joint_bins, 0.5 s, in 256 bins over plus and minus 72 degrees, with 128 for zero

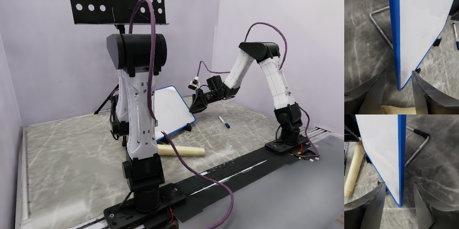R joints 4 122 56 34 -71 9, 397 -121 64, 22 96 -17, 75 -28 -60, 44. L joints -8 87 17 46 33 -25, 305 158 66, 68 -65 -35, -39 -72 58, 43. Camera -389 486 431, 78 -50 -37, -54 -84 1

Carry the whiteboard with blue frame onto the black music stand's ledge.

128 124 128 126 128 130 0 128 121 130 119 129 128 0
